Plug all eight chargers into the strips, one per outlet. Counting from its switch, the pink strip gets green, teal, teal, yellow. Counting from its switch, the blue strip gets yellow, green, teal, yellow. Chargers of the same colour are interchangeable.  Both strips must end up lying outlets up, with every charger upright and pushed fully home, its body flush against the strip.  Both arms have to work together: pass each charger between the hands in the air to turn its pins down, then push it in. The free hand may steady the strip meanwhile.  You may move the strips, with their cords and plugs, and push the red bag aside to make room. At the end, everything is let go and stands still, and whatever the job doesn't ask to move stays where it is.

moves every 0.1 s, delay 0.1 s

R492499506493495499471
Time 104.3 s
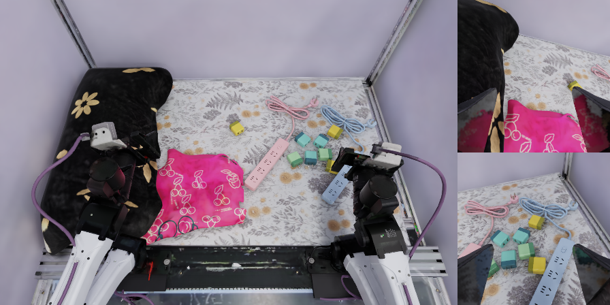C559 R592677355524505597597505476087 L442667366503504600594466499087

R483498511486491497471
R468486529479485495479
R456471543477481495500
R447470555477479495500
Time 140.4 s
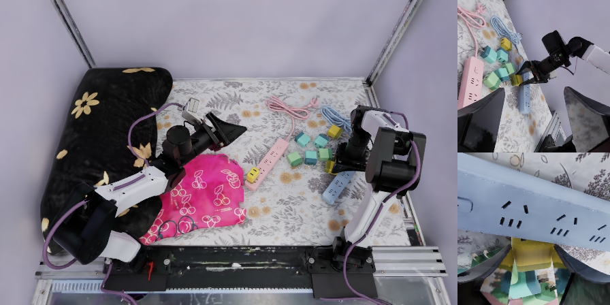C559 R597736371503598482467484407041 L516682375577504564537416460069

R470447527523492507490 L554538479516506506500
R452438533535487509490 L551544475513507507500
R432434526542480512490 L547538481510506506500
R419438516544476514490 L545529489508505505500
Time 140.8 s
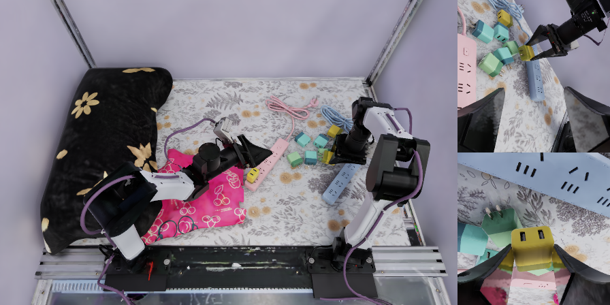C559 R590725377499600501474501403041 L531698367583508556540422452069

R419447502541475515490 L533507502508501501500
R424451495539475516490 L522491508509499497500
R438461490531482512490 L509485507508498496500
R450469488523489509490 L504487505507498497500
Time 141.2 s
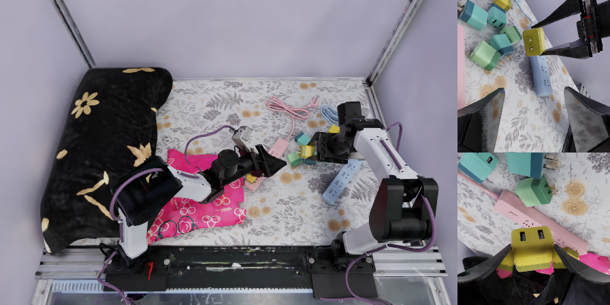C559 R565710373480591535497535407041 L542705366585509552540425448069

R457478488516494506490 L502492503505499498500
R459485487510497505490 L501494502504499499500
R467488491507498504490 L501494502504499499500
R476489495507499503490 L501494501504499499500
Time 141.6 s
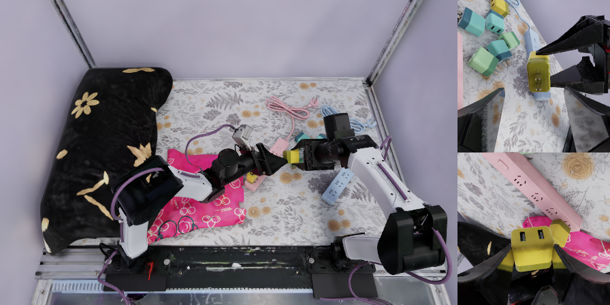C559 R554707367473587541504543410041 L542704366585508553540425447069

R487491501506501502490 L501494501504499499485
R492492503506502502490 L501495501503499499485
R494491505506502502490 L501497500502500499489
R496491506506502502490
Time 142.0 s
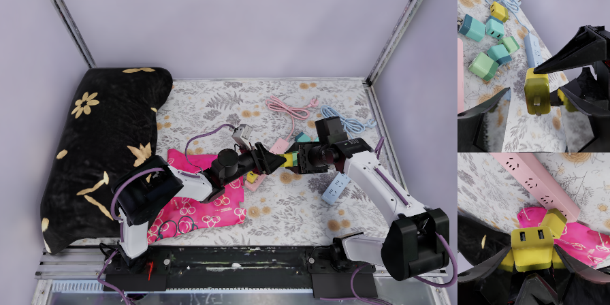C559 R549706364472587540505543410041 L542702367584505554540427445055

R497491507506502501490
R497491506506501501490
R497492506506501501490 L500502499
R498494505504501501490
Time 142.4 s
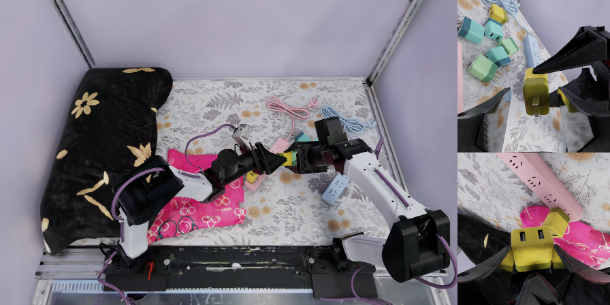C559 R549705365471585544504547412041 L542702367584504554540427444055

R499498503
hold
hold
hold
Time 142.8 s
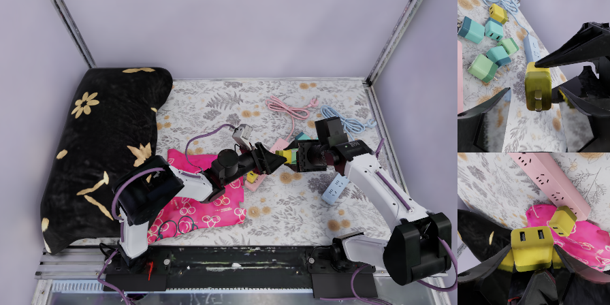C559 R548704366471584546503549413041 L542702367584505554540427444055

R500502499
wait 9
L500501500499500500460
L500501500499500500460
L500501500499500500469
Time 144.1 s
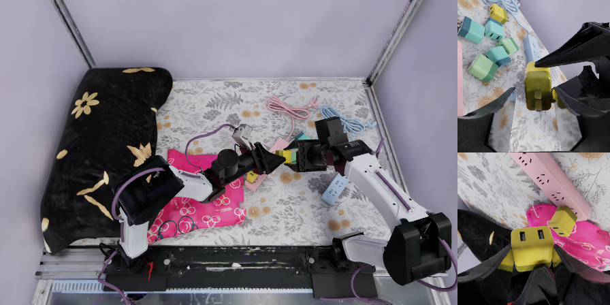C559 R548704366471584546503549413041 L543702366585504553538427444027

L499503502499499501486
R500500499500500500518 L499503502499499501486
R500500499500500500518 L499503502499499501486
R501500498499500500516 L499502502
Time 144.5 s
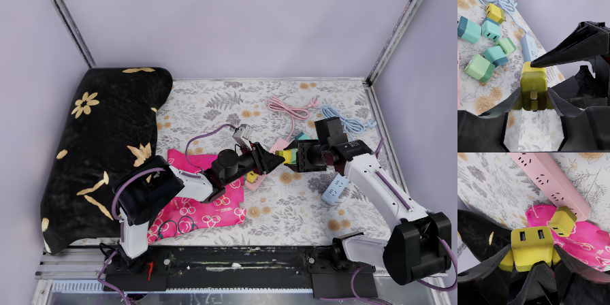C559 R548704366471584546503549413057 L543702366585504553539427444027

R501501497
R500495488497496501500 L499497496498502498490
R499489480496493502500 L499494491496504496490
R499462478507485510520 L504483482485514488490
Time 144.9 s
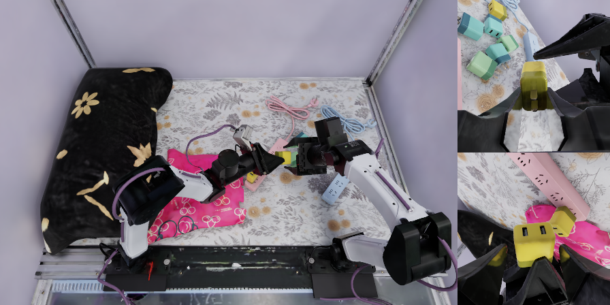C559 R548705365471585543504546411058 L543703366585506553539426445027

R498433480520478518520 L508473473475524480490
R505416487535475523514 L510458474465534475490
R508416489545473523500 L508445483459540471490
R510432490549472517500 L500439493457543474490
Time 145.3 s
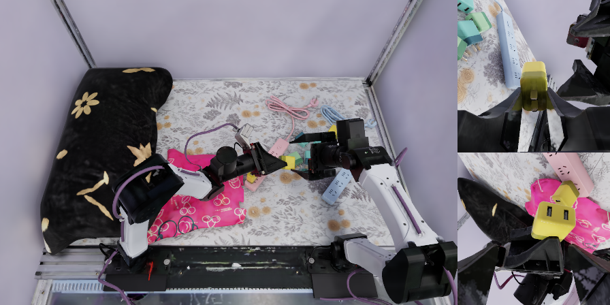C559 R552691361454572552505561421077 L545699361593504536519410460027

R510449489552472512500 L490443494456546480490
R505462491553473505500 L483456498466539487490
R502465494556475500500 L481465503475531492490
R494474492549477498500 L485477500486521496490
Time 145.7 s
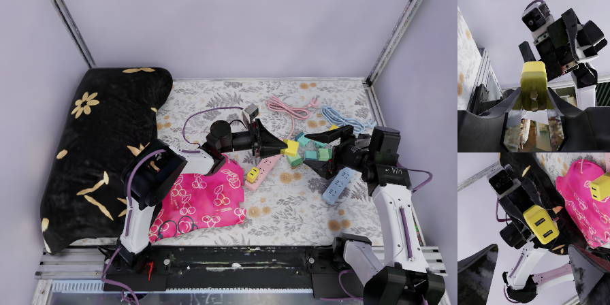C559 R558680360436537567507590457077 L544684367599490502490400500027

R491483490541480497500 L490485497493513498490
R491486498531488496500 L494490494498508498490
R493486508523496496500 L496492495500505498490
R483486517517498497500 L497493497501503498490
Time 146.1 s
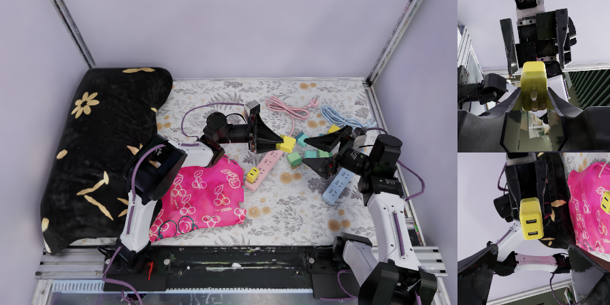C559 R556679359428521566511598481077 L542682366599489494490401509027

R473491522512498498500 L498493499502502498490
R473498519506498499500 L498494500502501498490
R481500514504499500500 L498495500
R492496510504501500479 L498496501
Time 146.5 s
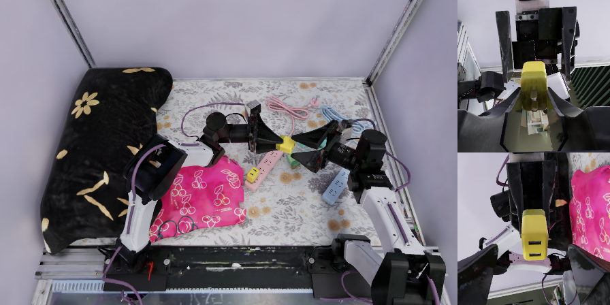C559 R547680363424518562514598488077 L542681366599488492488401508027

R496494507505501500479 L499498501
R498494505504501500485 L499499502
R499493504505501500500
R500494503504501500500
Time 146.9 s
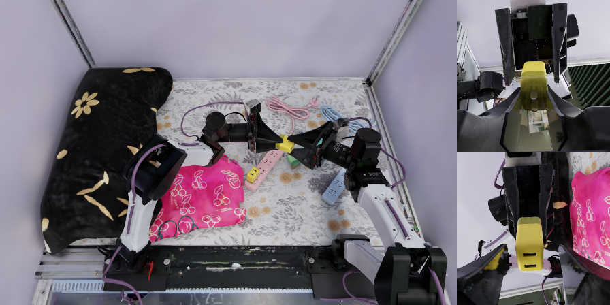C559 R546680365424518563514598488057 L541680366599487491488401508027

R500494503504501500500
R500494502504500500500
R500494502504500500500
R500495501504500500500
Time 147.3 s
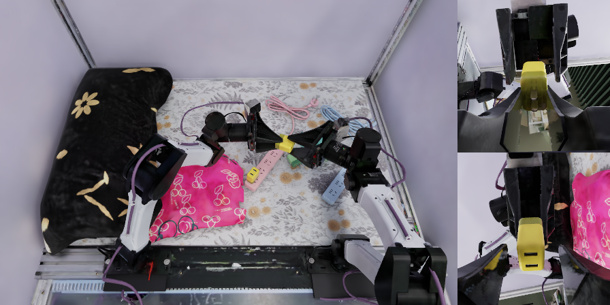C559 R546680365425517563513598489057 L541680366599487492488401508027

R500496501
R500498500
hold
hold
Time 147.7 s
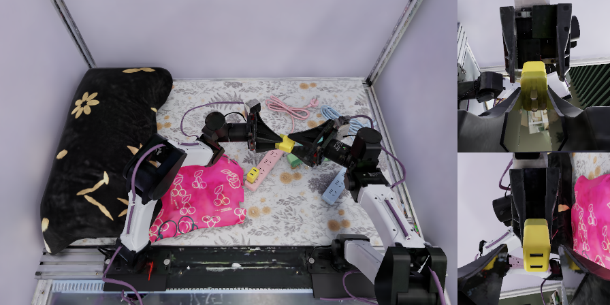C559 R546678365425515564513599492057 L541680366599487492488401508027

hold
hold
hold
R500500500499500500460
R500500500500500500460
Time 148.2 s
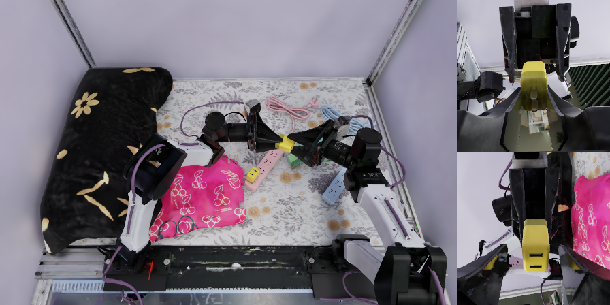C559 R546679365425515564513599492051 L541680366599487492488401508027

R500500500500500500466
R499499500500500500486 L501502500
R499499500500500500486 L500502500500500501518
R499499500500500500486 L500502500500500501518
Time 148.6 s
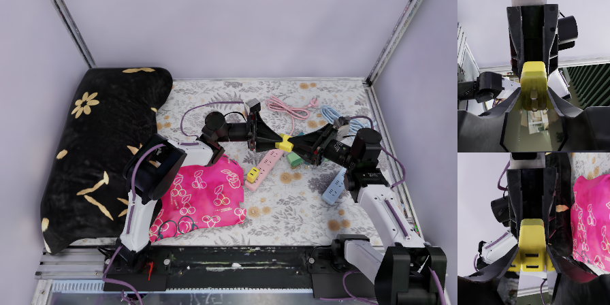C559 R546679365425516564514599492026 L541680366599487492487401508027

L500502500500500501516
hold
R503503499498500499490 L493500496502502500500
R505507497497501498490 L486498493503504499500
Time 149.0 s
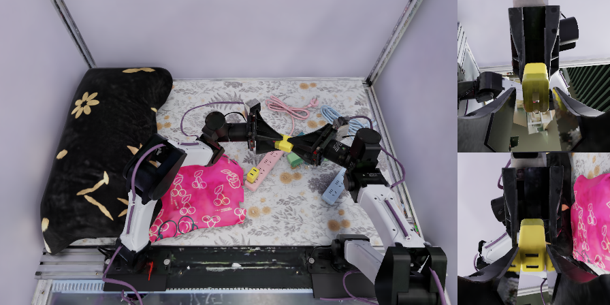C559 R546679365425516564514599491026 L541680366599487492488401508043

R521524505490511490490 L469501496502503499500
R536539513485520481490 L453505500501501499500
R555553515478527468490 L457504501
R567558513473529457490 L468496499501500499500
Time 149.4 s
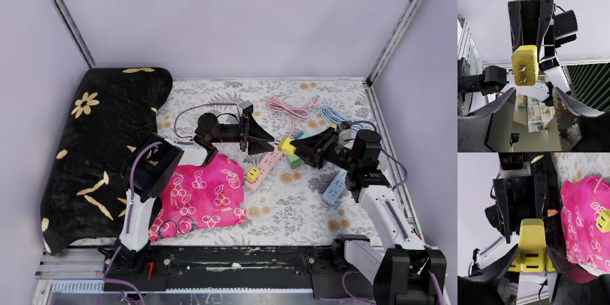C559 R551686367433528569520596480026 L533684368599489492490401510043

R574557494467523449490 L485486492504502498500
R580561475461518446490 L493486487503503498500
R582554449455510445490 L496486487503503498500
R582545430451504446490 L496488488503502498500
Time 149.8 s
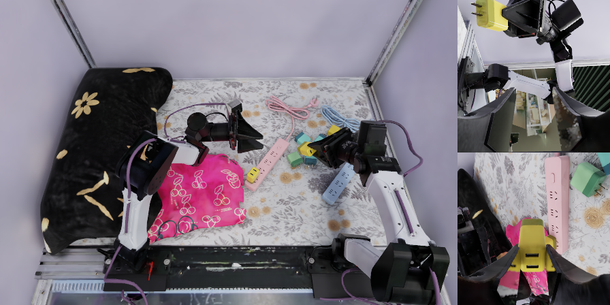C559 R572700368477572565551566445026 L528685371599489494490401510043

R571525432456499453490 L497488488502502498500
R561510439462495461490 L497488488502502498500
R540509461472494473490 L497488490503502498500
R524512480480493483490 L499491493502502498500
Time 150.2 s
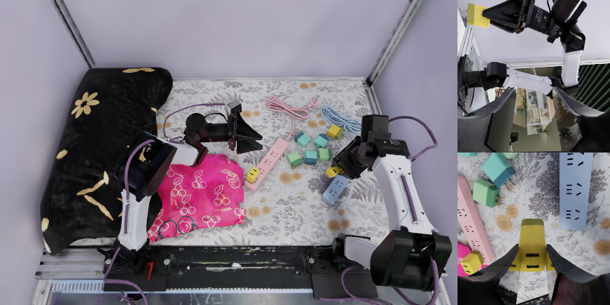C559 R587705356506592539567526431026 L527683369599488493489401509043

R511515488486494491490 L500497496
R505513492489495495490 L501503499
R503507492493496497490 L501504500
R502505492494497497490 L502505500
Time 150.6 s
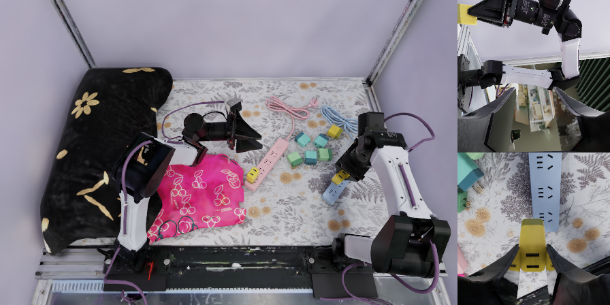C559 R591709353512595529571511431026 L526681368599487492487401507043

R503504492494498498490 L502505501
R503504493495498498490 L502505501
R503503493495498498490 L501505501
R503503492495498498490 L501505502
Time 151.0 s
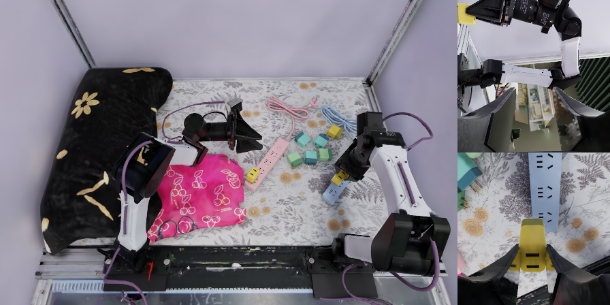C559 R591710353512595528572510432026 L527681367599487491487401507043

R503502493495498498490 L501505502
R503502493495498498490 L501504502
R503502493496499498490 L501504502
R502500494497499499490 L501504502
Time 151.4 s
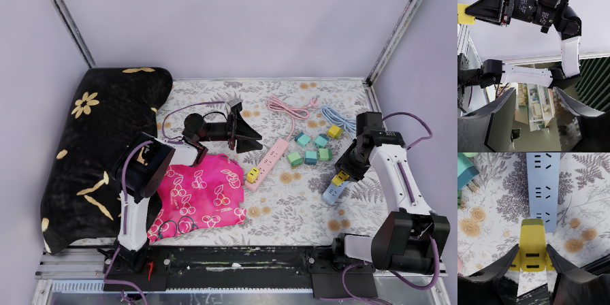C559 R591711353513596525573508432026 L527681368599487491487401507043

R501499496 L500503501
R500499497
hold
hold
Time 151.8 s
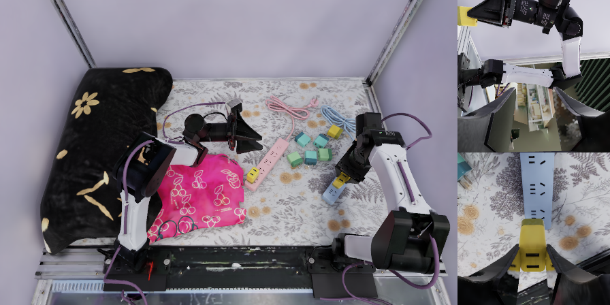C559 R591711351513596523574506433026 L527682368599487492488401508043

R500498502
R500498502
R500498502
R500498502
R500498502
R500498502
R500499502
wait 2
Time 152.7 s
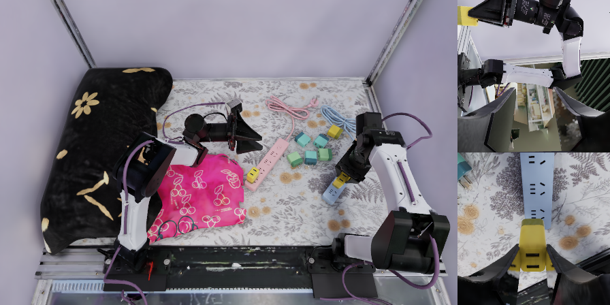C559 R591711351514596524574506433026 L527682368599487492488401508043

hold
R500503503
R499507506
R497516505498499500490
R496525504495498500490
R495528500494498501490
R495527495493499501490
R497520494495499500490
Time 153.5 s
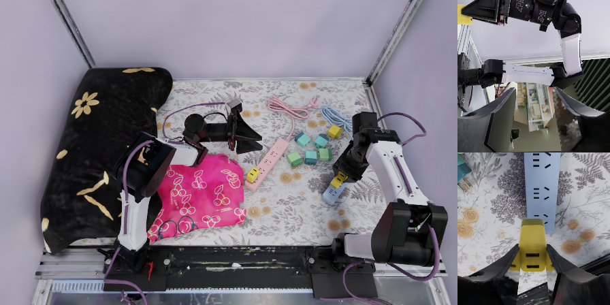C559 R591714353513597521575505434026 L527682368599487492488401508043

R497515496496499500490
R497514496497499500490
R498513495496500500490
R498512495497500500490
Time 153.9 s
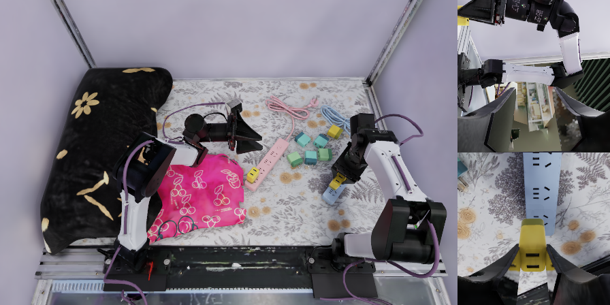C559 R590716353513597520575504434026 L527682368599487492488401508043

R499512495497500500490
R499512495497500500490
R499510495497500500490
R499506498
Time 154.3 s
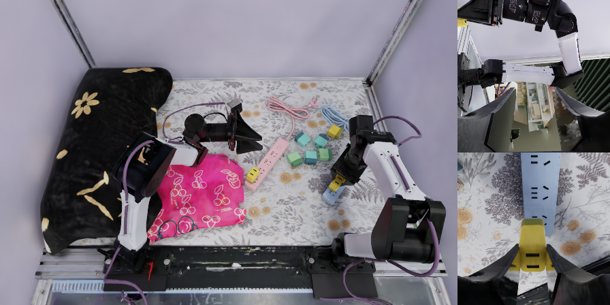C559 R590718352512598518575503434026 L527682368599487492488401508043

hold
hold
hold
hold
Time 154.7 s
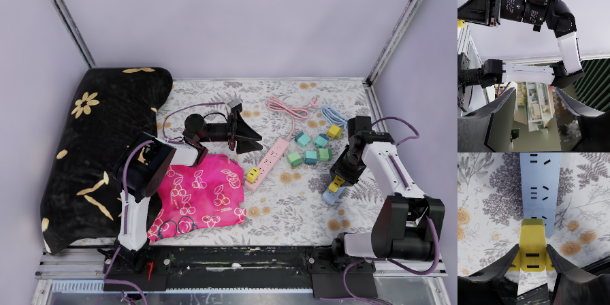C559 R590719352513598518576502435026 L527682368599487492488401508043

R500504498498500500490
R500507497496500501490
R500509497494500501490
R500510497494500501490
R500509497494500501490
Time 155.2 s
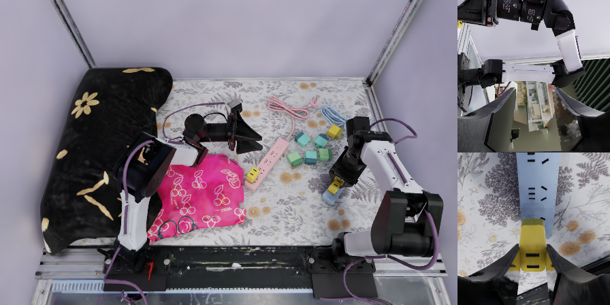C559 R590722351512598513576499434026 L527682368599487492488401508043

R500508497495500501490
R500509498497500500490
R500509498500500500490
R500511494499500500490
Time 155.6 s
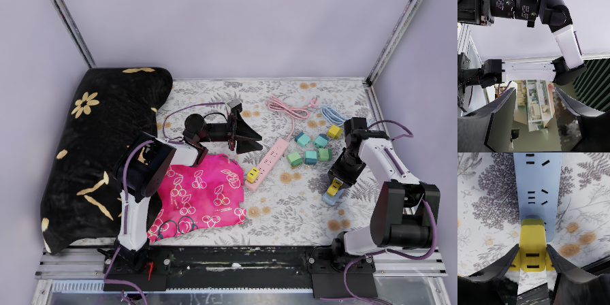C559 R590724351512599510575497434026 L527682368599487492488401508043

R500514490496500500490
R500516487494500500490
R500517484492500500490
R500517482491500500490
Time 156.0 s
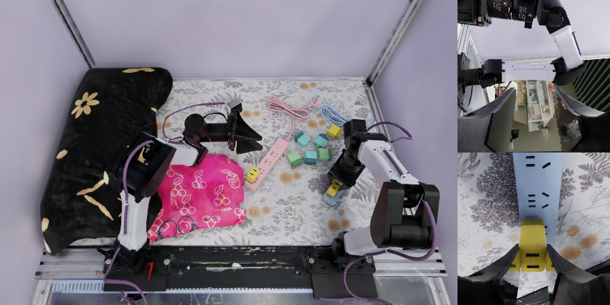C559 R590726351512599511575498434026 L527682368599487492488401508043

R500519480490500500490
R500519480490500500490
R500519480490500500490
R500519480490500500490
R500519480490500500490
R500519480490500500490
R500519480490500500490
R500519480490500500490
R500519480490500500490
R501507490494500500518
R501496500499500499518
R500494494496500500516
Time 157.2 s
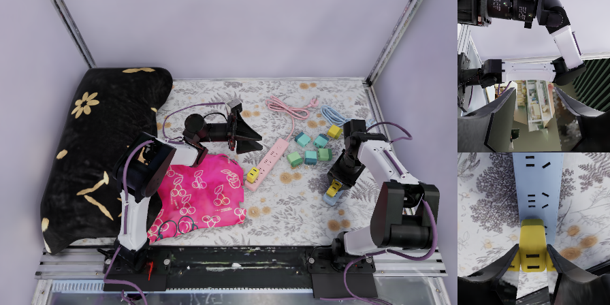C559 R590727350512599509575496434042 L527682368599487492488401508044

R500487491496500500500
R501472500498500499511
R502458512502500498511
R504455544509499496508
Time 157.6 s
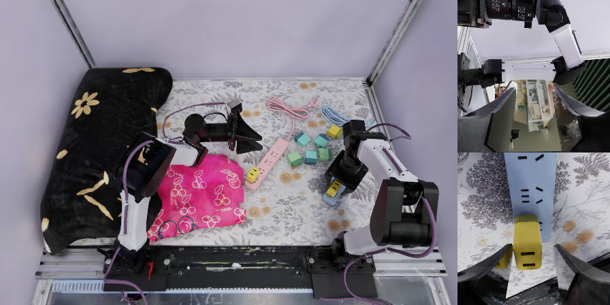C559 R590723350513599507575495435053 L527682368599487492488401508044

R504462566513499494500
R502481578511498494500
R500494583511498494500
R498503587513499494500
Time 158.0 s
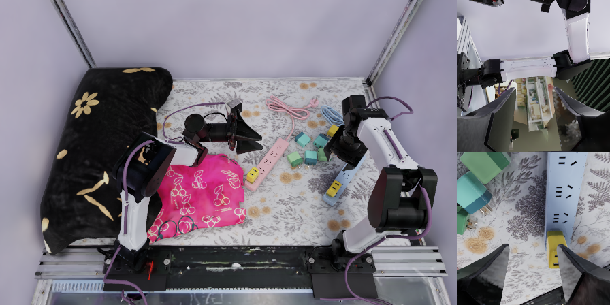C559 R591716372518597518577498436053 L527682368599487492488401508044

R497505591515499494500
R497511577514500494500
R498516562512501494500
R500514536508502496500
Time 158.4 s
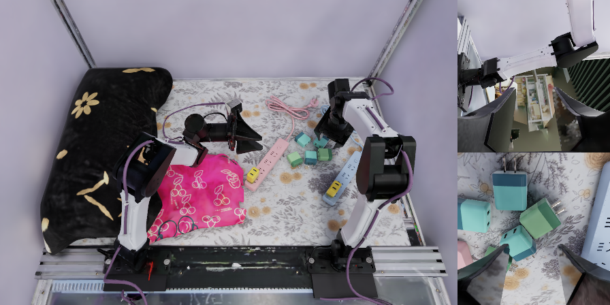C559 R589723393522594526578499438053 L527682368599487492488401508044

R502508522505502497500
R503499515505502498500
R502496512504501498500
R502495510504501499500
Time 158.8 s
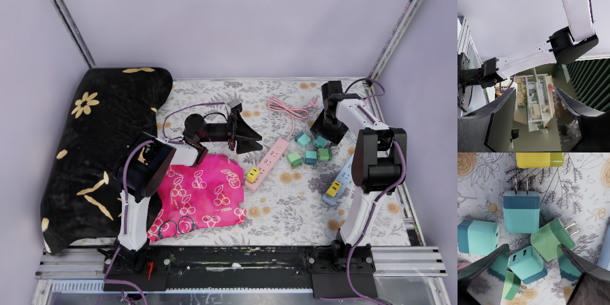C559 R589727396525593527577498437053 L527682368599487492488401508044

R501495509503501499500
R501495508
R501495507
R501495507
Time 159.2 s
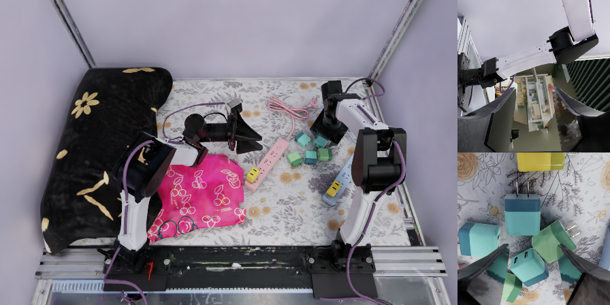C559 R589727397525593527577498436053 L527682368599487492488401508044

R501495507
R501495507
R500495506
R500496505
R500497503
